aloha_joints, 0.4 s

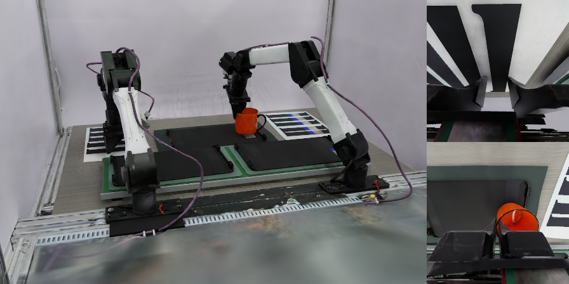R joints 28 132 120 -52 14 24, 481 -84 88, 49 -1 -87, 0 -100 1, 5. L joints 8 134 110 -68 3 97, 442 389 17, -2 -6 -100, -100 -1 2, 49. Camera -914 343 565, 90 -22 -38, -24 -97 0
[0.134, 2.332, 1.917, -1.185, 0.058, 1.694, 0.56, 0.482, 2.298, 2.093, -0.903, 0.246, 0.420, 0.06]

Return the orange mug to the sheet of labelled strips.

[0.122, 2.317, 2.259, -1.516, 0.074, 1.536, 0.48, 0.433, 2.326, 2.468, -1.203, 0.228, 0.371, 0.00]
